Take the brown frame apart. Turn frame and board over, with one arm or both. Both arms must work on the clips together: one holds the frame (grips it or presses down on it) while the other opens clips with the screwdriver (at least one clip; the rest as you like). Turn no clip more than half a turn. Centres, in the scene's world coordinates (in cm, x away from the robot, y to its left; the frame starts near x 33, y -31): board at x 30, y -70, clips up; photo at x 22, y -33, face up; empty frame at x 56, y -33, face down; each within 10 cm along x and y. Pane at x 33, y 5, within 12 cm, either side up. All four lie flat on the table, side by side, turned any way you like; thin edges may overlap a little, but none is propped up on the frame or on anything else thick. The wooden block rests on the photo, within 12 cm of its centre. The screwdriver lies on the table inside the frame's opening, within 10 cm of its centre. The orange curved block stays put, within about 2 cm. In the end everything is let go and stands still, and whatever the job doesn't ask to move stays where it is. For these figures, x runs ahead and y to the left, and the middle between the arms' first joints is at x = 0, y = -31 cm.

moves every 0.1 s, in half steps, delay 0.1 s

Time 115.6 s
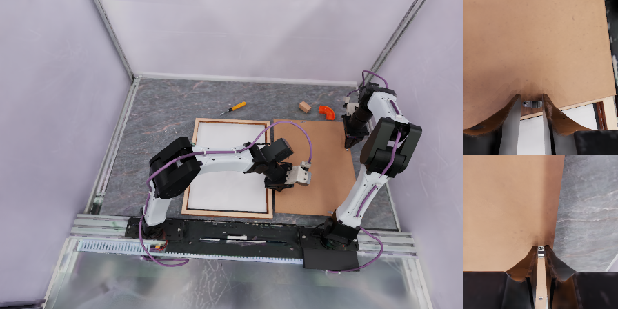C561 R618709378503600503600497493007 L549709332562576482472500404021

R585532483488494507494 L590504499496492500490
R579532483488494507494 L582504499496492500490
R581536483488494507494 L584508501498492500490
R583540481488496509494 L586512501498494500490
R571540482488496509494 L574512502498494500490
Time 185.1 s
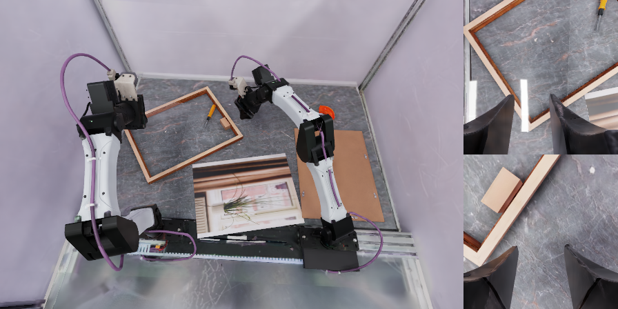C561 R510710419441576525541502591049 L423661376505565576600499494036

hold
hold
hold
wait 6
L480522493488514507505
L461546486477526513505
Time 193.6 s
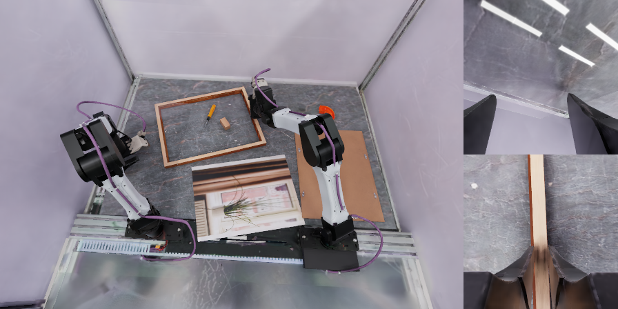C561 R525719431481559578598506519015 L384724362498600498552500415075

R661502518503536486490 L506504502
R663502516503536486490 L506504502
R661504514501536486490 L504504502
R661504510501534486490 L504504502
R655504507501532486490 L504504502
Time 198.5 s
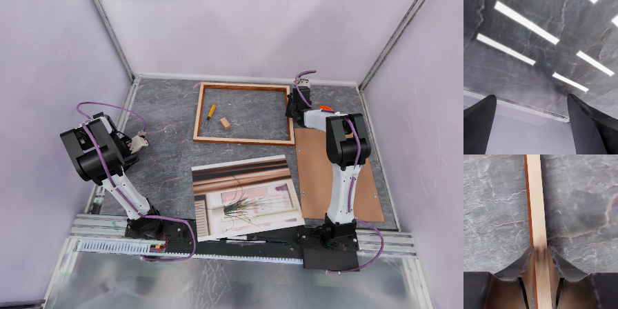C561 R567719432509560580599503486015 L385725362501600499552499415075

R524496499500502492490 L498494500
R520496499500500492490 L498494500
R512496499 L498494500
R504496500 L498494500
R498496500 L498494500
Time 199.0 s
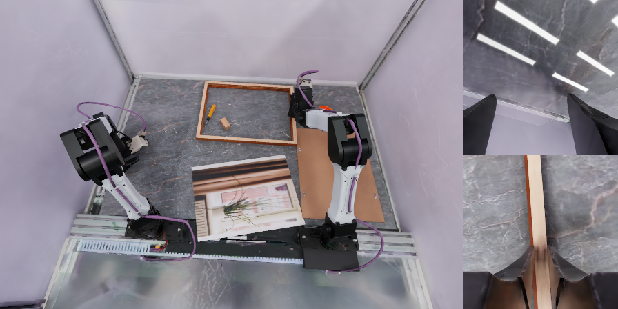C561 R571719431513560579599500484015 L385725362501600499552499415075

R496496502 L498494500
R496498502 L498494500
R496498502 L498494500
R494498502 L496494500
R494496502 L496494502
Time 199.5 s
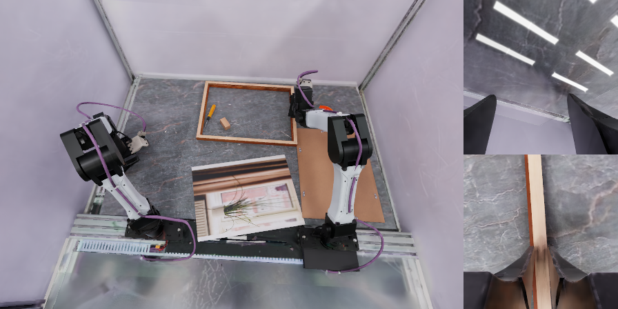C561 R571719431513560579599499485015 L385725362501600498552498415075

R494496502 L496496504
R494496502 L494496504
R494496502 L496498504
R494496502 L496498504
R494496502 L496500504
R496496502 L496500504
R496496502 L498500504
R494498502 L498500504
R496496502 L498500504
R496498502 L498500504
R488498503 L502470504
R482498503502496502490 L508442504
R474496504 L542424499500482500500
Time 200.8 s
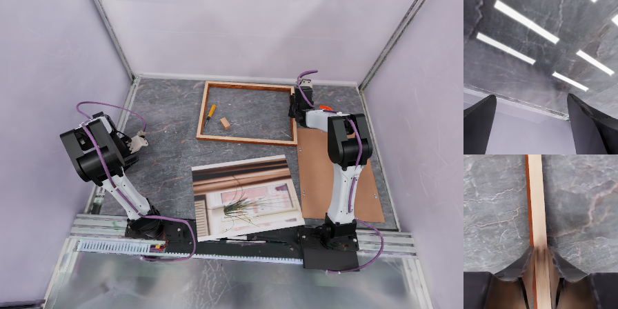C561 R571719431513560579599498485015 L384723362500600499552499415075

R468498504502494502490 L576420493498466500500
R470498504502494502490 L615440483494446496500
R474498506 L637458476492432492500
R474498506502496502522 L640468470492420492500
R474496506502496502522 L638470468492412494500
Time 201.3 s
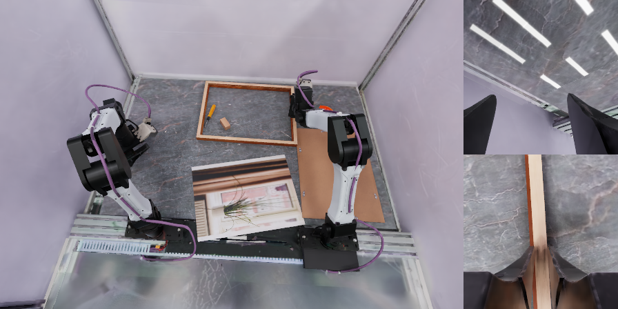C561 R571719431513560579599498485015 L399710364498600503568503426075

R466460504500492502521 L640476460492410494500
R450418507502488506500 L641482453492408494500
R408402507504478508500 L641492443492406496505
R368382512509468510500 L640502434490406497505
R330390510511458511506 L640514422488406497500
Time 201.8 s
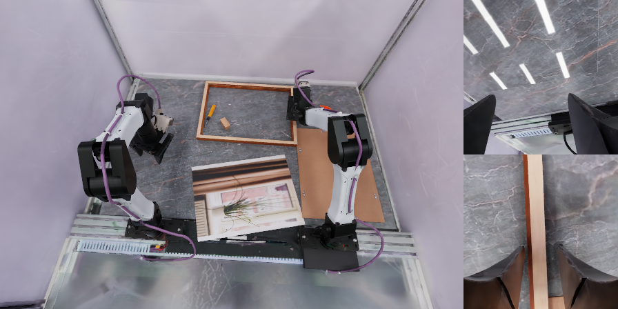C561 R568718426513568572599492490036 L428704360499600504595502468079

R314414503507452512506 L637520416490406499500
R313436495501450512507 L635528410490406499500
R319448491499452512500 L633532410492406500500
R321456491497452512505 L629536412494406500500
R319472487495452510500 L629540416496408500500
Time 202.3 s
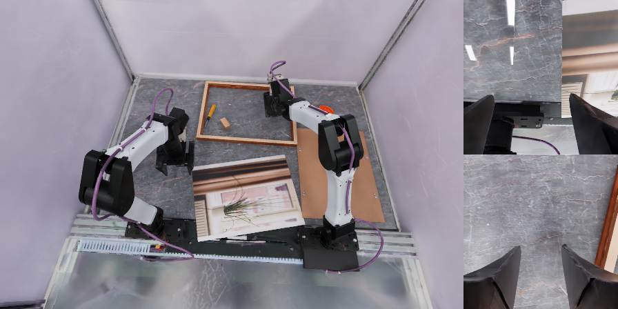C561 R541709424495570571599492515044 L452706345499600500600501508080

R317490481488452509505 L621546421498412500500
R318498475487452509500 L618550427500414500500
R318498473487454509505 L585558449500432500500
R322494471487454511500 L556566467498448500500
R334502472491464511500 L527566484498464500500
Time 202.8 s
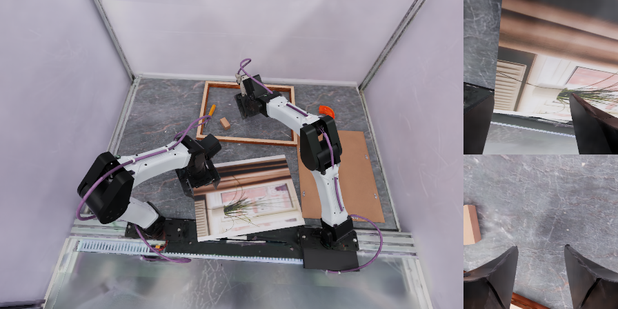C561 R513709420478575562591493541051 L474713330500600501590499544080

R348512469493474510500 L513564491496478502500
R392514474495486510500 L510554491496488502500
R427506484497492512500 L506548494496494502500
R456492495499498514500 L501538490496496504500
R462478508503500518500 L497530488494498504500
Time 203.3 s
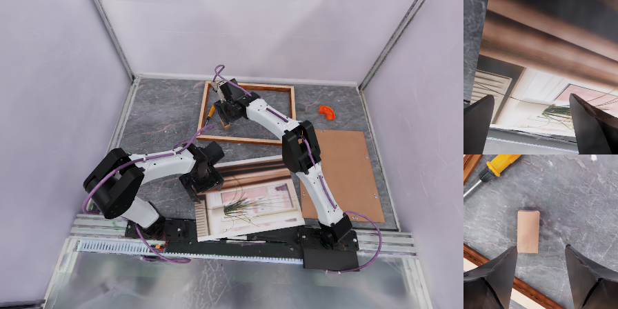C561 R495713414472580553584493553052 L477721330502600502584497555080

R463474512505500518500 L495524486494498506500
R463474514505500518500 L493522486492500506500
R465478512505500518500 L491522485492500506500
R472488508503500514500 L491522483492500506500
R480500503502500508500 L491518485494500506500
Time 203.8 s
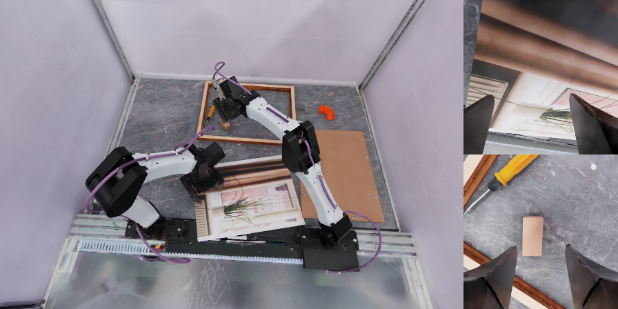C561 R493710416469578555585497553052 L477722330502600502583498555080

R486502501 L495510488496500504500
R490502501 L498504496
R494500498
R496500496
R498502496
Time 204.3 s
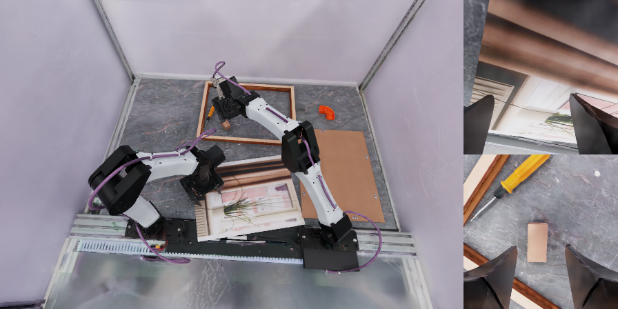C561 R491710417467576556585499552052 L476724329500600500583500555080

R500504496
R504504496
R506504498
R506504498
R506504498
R504502498
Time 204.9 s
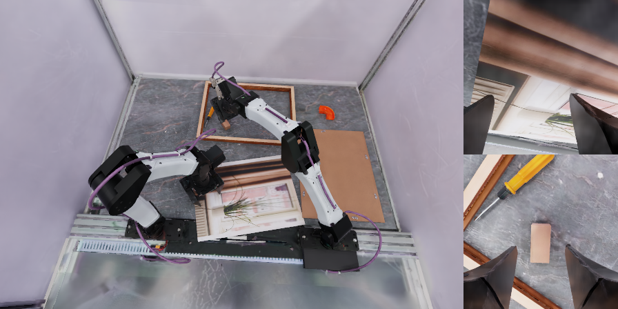C561 R490710416466576556585499553052 L476724329500600500583501555080

R504500500
hold
hold
hold
L500502500
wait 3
L502514500
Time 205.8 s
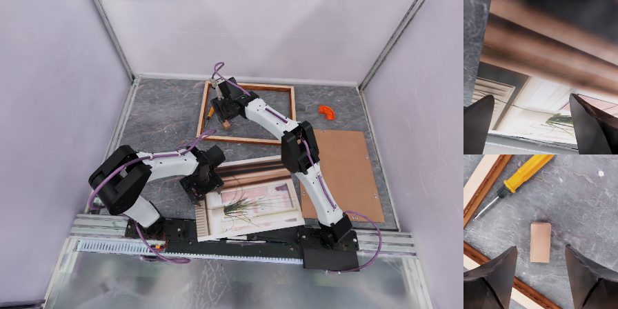C561 R490711416466576555585499553052 L476724328499600499583501555080

L502516500
L502518500
L500512502
L497512512500504500500
L495510524498508502500
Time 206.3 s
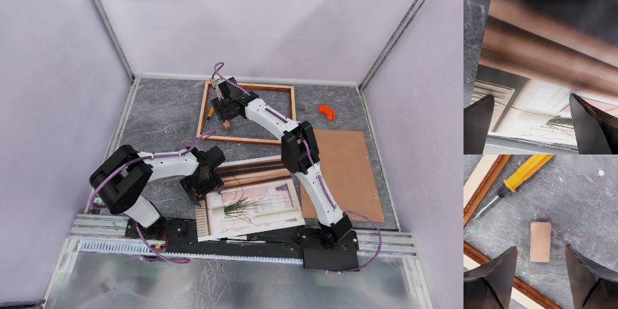C561 R491711416467576555585499553052 L476725328500600499583501555080

L494508536498512502500
L493504549502514504500
L493502558508514504500
L492502565512514503500
L490502567512516505500
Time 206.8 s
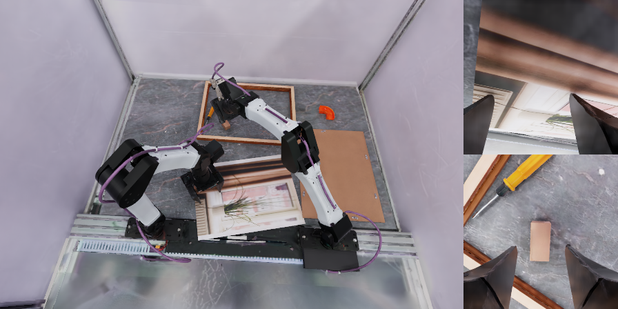C561 R491711416467577555585499553052 L476725332502600494586502551080

L490502567512518505500
L490500567510518505500
L488500565510518505500
L489500551510514505500
L489500547508514506500
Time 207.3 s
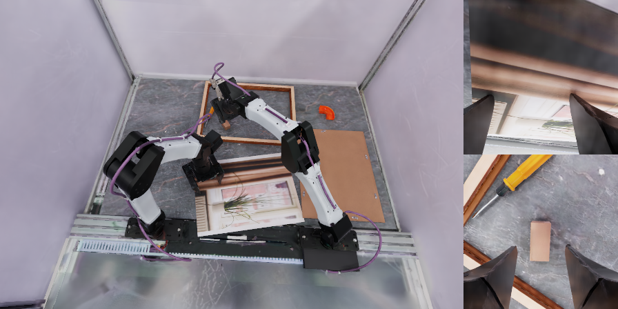C561 R491711416467577555585499553052 L476725342502600495589500545080

L489498543508514506500
L489498547508512506500
L490498539508510506500
L490496535508510506500
L492496533506510506500
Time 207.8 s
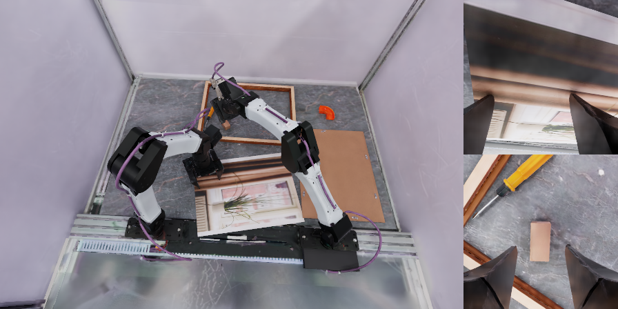C561 R491711416467576555585499553052 L476725345502600496592500540080

L492496537506510506500
L490496539506510506500
L490496533506508506500
L492496527506506504500
L493496520506506504500
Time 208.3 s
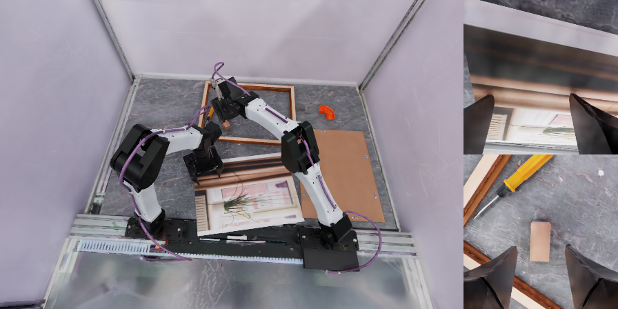C561 R491710416467576555585499553052 L475725349501600496593500537080

L493496518506504504500
L495498518506504504500
L495498518506504504500
L495500516506504504500
L500500500500500500500
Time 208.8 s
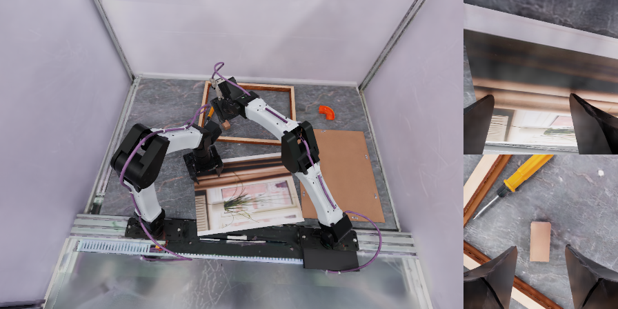C561 R491710416467576555585499553052 L475725350501600497593500536080

L500500500500500500500
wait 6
R500518498500504500500
R498532498500508500500
R498534498500508500500
R498544496498508500500
R498550494498506500500
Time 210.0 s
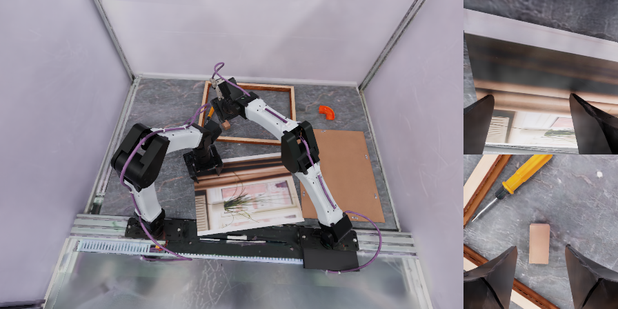C561 R491711417467576556585499552052 L475725350500600498593501536080

R498554492496506500500
R497552490496506500500
R496548492
R496550492
R498552492
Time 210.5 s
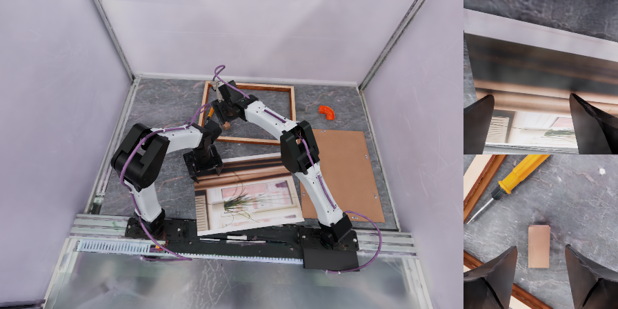C561 R491714417467575557586499551052 L475725350500600498593501536080

R497558490
R499558490
R497556490
R499554488496502496500
R499550488494502496500
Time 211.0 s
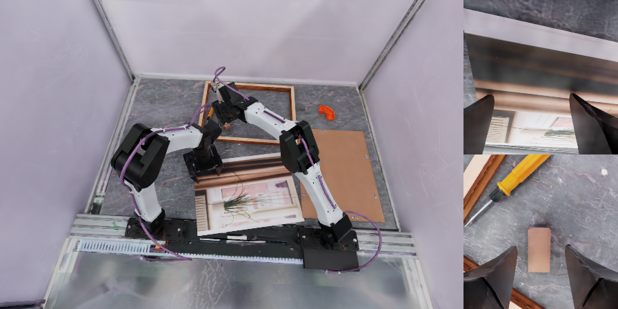C561 R490716417467574558586499550052 L475725350500600498593501536080

R501548488494502496500
R501546488494502496460
R499546486494502496460
R499544488494502496460
R499534488496502496487
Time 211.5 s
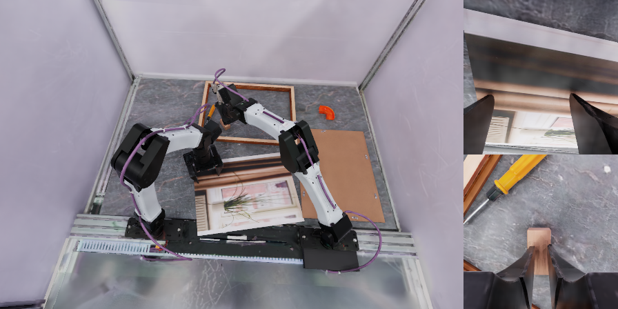C561 R490718418467574558587499550006 L475725350500600498593501536080

R501530486494502496494
R501530484492500496500
R503530482492498496500
R507530484492498494500
R507528484492498494500
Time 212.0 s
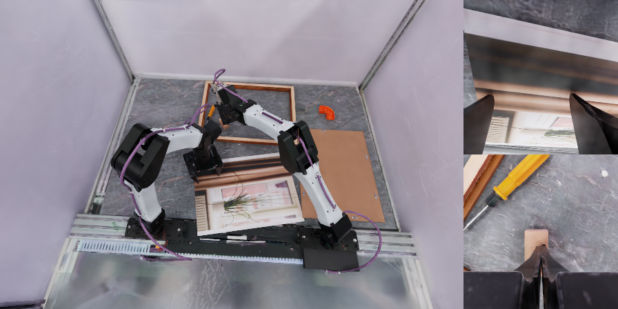C561 R490718418468573561588499548000 L475725350500600498593501536080

R509530481490498495500
R509530479490498495500
R509530479490498495500
R509530479488498493500
R511530479488498493500
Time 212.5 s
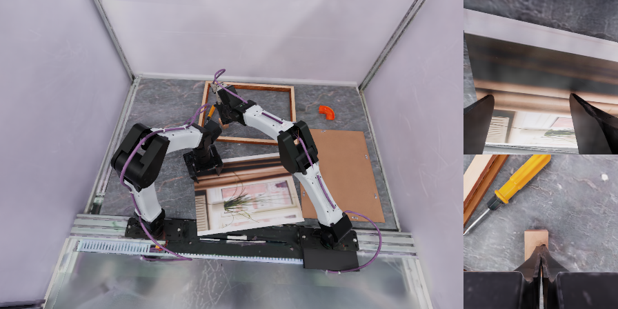C561 R489718419467572561588499548000 L475725350500600498593501536080

R511530477488498493500
R511530477488498493500
R511530477488498493500
R511528479488498493500
R509526481490498493500
R510524471498500498540
R510522463504500504540
R512524461504500504540
R506524468500498500515
R509516485498498494510
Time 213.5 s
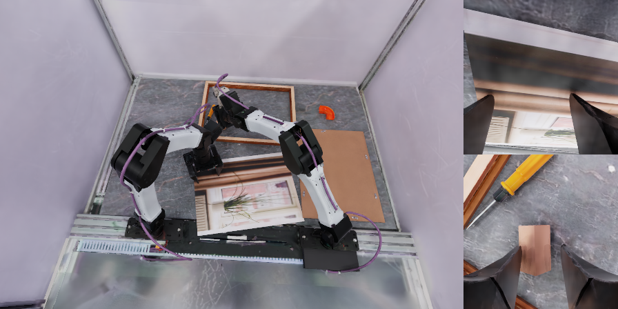C561 R490724412467572561587500549048 L475725350500600498593501536080

R503484514506500502500
R505490514506500502500
R505494514506500502500
R505500514506500502500
R505506514
R507512512
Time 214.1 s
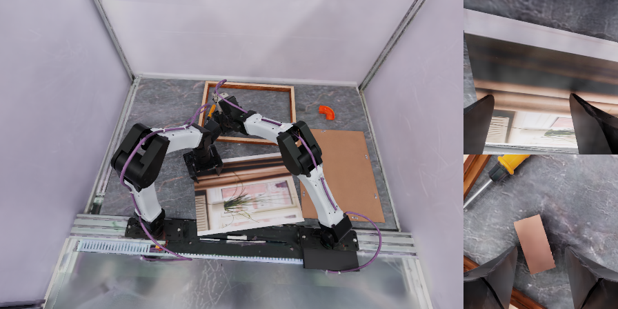C561 R490724412466571561587500548051 L475725350500600498593501536080

R507512510
R509512510
R510512507
R510512505
R510512505
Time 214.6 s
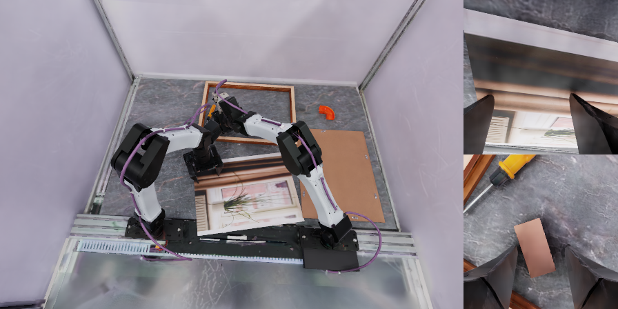C561 R489724413466570562588500548051 L475725350500600498593501536080

R510512505
R510512505
R510512505500500498460
R510512505500500498460
R510512503500500498460
